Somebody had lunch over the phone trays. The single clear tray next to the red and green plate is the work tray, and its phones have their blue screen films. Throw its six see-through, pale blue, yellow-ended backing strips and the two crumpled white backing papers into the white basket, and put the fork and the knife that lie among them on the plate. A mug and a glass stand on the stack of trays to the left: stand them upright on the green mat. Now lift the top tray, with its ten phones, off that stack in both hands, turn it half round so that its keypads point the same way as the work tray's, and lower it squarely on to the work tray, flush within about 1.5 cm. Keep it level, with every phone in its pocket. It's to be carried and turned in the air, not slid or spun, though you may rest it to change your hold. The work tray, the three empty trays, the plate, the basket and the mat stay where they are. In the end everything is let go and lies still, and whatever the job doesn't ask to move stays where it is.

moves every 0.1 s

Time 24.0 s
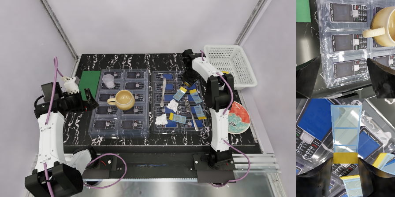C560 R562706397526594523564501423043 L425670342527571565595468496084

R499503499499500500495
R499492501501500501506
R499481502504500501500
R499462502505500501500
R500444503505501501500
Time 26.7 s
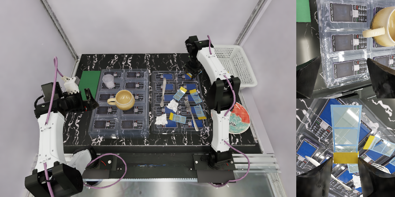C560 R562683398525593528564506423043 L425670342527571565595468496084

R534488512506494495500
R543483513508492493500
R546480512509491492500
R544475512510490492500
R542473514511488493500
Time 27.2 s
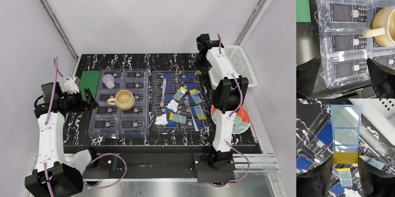C560 R577681403529589536568507427043 L425670342527571565595468496084

R542475515510488493500
R543481515509487493500
R542484515508487494500
R540487515508487494500
R538486515509486495500
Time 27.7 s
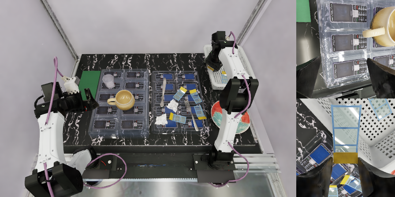C560 R595679408533584544575506434043 L425670342527571565595468496084

R537486516509485496500
R536485517510485496500
R536483519510485496500
R536485519510485496500
R535488519510484495500
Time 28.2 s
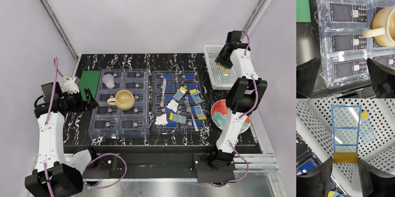C560 R612677412532578553582506442043 L425670342527571565595468496084

R535491521510484495500
R534499522510483495500
R533508523510483494500
R528523522505485497500
R523538519499487499500
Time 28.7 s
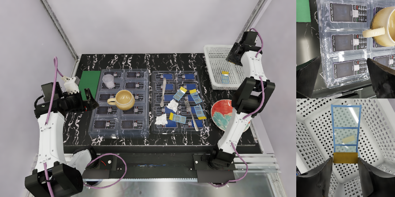C560 R628676417531571563588504452043 L425670342527571565595468496084

R513549516494489502500
R506546513494491504500
R500530509496492504500
R497521505497493504500
R497516504498494503500
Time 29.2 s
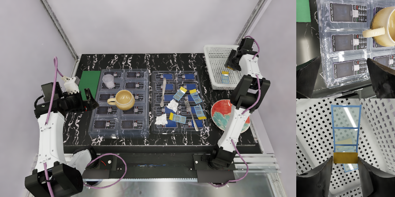C560 R631691419527577558590502456043 L425670342527571565595468496084

R497518504498495503500
R497522502497496503500
R496521502497496503500
R496518502498496503500
R497514502499496503500
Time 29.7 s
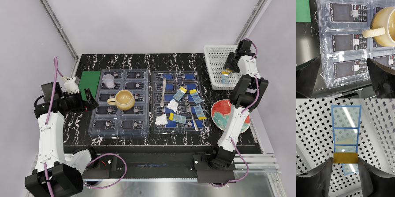C560 R631697419526579556590502456043 L425670342527571565595468496084

R497512502499496503500
R497513503499496503500
R497515503499496503500
R497513502499496503520
R496510502499496503520
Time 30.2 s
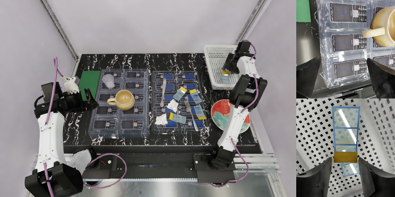C560 R631699419525580554590501456054 L425670342527571565595468496084

R497506502500496503516
R497506502500496503500
R496507501500496503500
R496507501500496503500
R497507501500497502500
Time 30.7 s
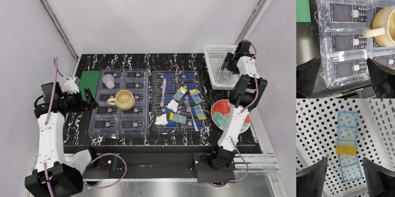C560 R631699420524580555590502457062 L425670342527571565595468496084

R498506501499497502500
R499504500
hold
hold
R500496500
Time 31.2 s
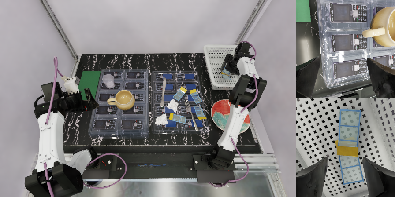C560 R630702420521581555591504460062 L425670342527571565595468496084

R500496500
R500496500
R500496500
R500497500
R500497500
R500497501
R500497501
R500497501
